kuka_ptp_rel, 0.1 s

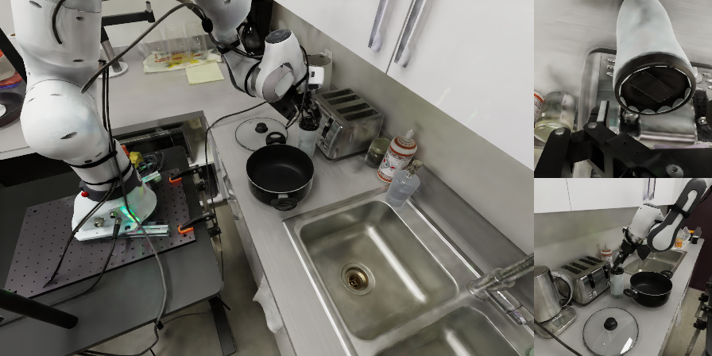R joints 4 26 2 -127 -16 180 13, 646 102 201, 43 7 -90, -16 99 0, 87. Camera 204 -548 733, 26 61 -75, 92 -39 0

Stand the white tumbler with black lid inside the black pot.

PTP_REL {A1 0.24, A2 0.41, A3 -0.27, A4 0.06, A5 -0.04, A6 0.37, A7 0.09}
